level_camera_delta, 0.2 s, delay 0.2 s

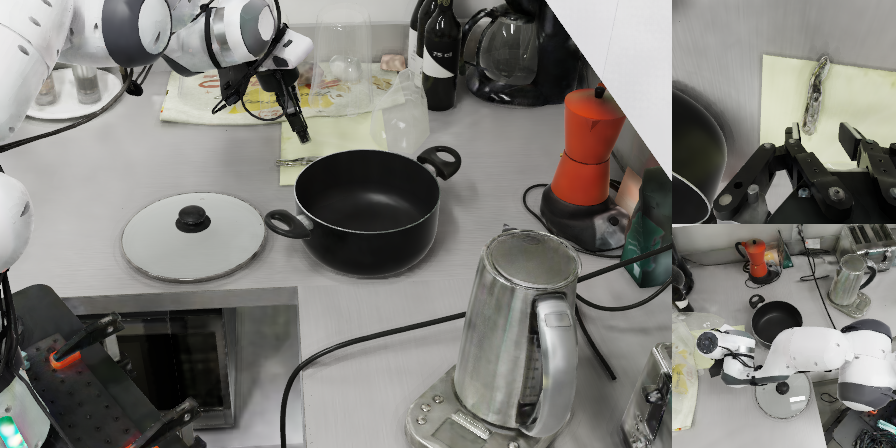R -60 837 1409, 32 95 4, -16 2 99, 45. Camera 911, 0 60 80, 100 0 0

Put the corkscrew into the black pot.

R504534505502503498499
